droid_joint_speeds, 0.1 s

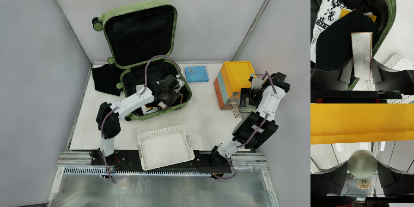R joints -39 94 89 -70 -12 -36, 264 -492 175, 33 2 -94, 0 -100 -2, 76. L joints -51 111 102 -49 -8 -2, 313 -42 161, 44 -32 -84, -70 -71 -9, 49. Camera -161 2 956, 49 3 -87, 1 -100 -3

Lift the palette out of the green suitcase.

[0.00, -0.03, -0.04, 0.01, -0.01, -0.01, 0.58, -0.14, 0.17, 0.10, 0.10, 0.18, 0.09, 0.91]
